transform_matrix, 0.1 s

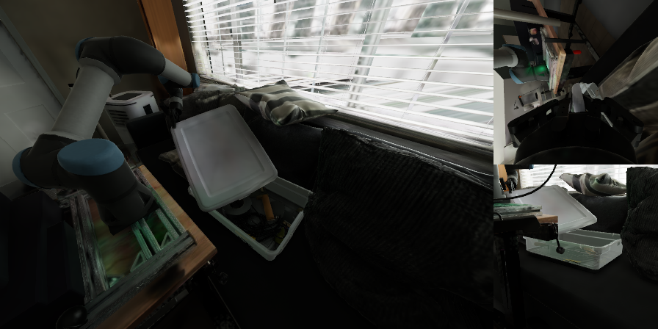R 370 425 494, -53 -69 -49, 39 32 -86, 12. Camera 40 -546 905, 53 59 -61, 72 -70 -6
matrix: -0.752 0.389 -0.532 0.370 0.652 0.320 -0.688 0.425 -0.097 -0.864 -0.494 0.494; gripper: 0.012

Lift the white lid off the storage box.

matrix: -0.749 0.385 -0.539 0.372 0.656 0.324 -0.682 0.448 -0.088 -0.864 -0.495 0.492; gripper: 0.000
